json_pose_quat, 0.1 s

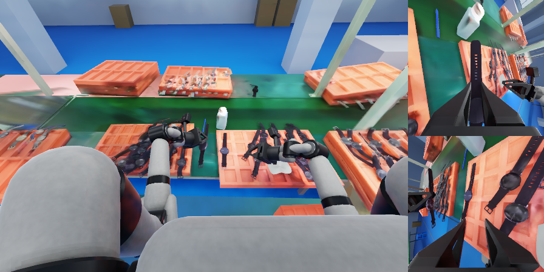R 514 -147 105, 48 61 -63, 10 -75 -65, 38. L 576 63 139, 49 -67 -56, -23 -71 66, 19. Base. Camera 64 58 683, 70 1 -72, 0 -100 -2
{"right": {"position": [0.514, -0.147, 0.105], "rotation": [0.350, -0.901, 0.043, -0.252], "gripper": 0.038}, "left": {"position": [0.576, 0.063, 0.139], "rotation": [0.378, 0.883, -0.010, 0.280], "gripper": 0.019}, "base": [0.000, 0.000, 0.000]}

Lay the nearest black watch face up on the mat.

{"right": {"position": [0.518, -0.161, 0.098], "rotation": [0.285, -0.925, 0.050, -0.245]}, "left": {"position": [0.579, 0.074, 0.127], "rotation": [0.309, 0.910, -0.015, 0.277], "gripper": 0.005}, "base": [0.000, 0.000, 0.001]}
